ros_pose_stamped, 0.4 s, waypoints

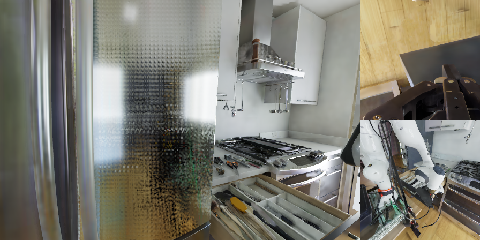R 220 -282 -56, 4 26 -97, 7 96 26, 1. Camera -46 730 429, 93 -35 -9, -35 -94 3
pose: {position: {x: 0.2199, y: -0.2822, z: -0.0564}, orientation: {x: 0.038, y: 0.991, z: 0.130, w: 0.015}}
gripper: {position: 0.0005}

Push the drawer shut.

pose: {position: {x: 0.2963, y: -0.2579, z: -0.0587}, orientation: {x: 0.018, y: 0.993, z: 0.104, w: 0.057}}
gripper: {position: 0.0000}
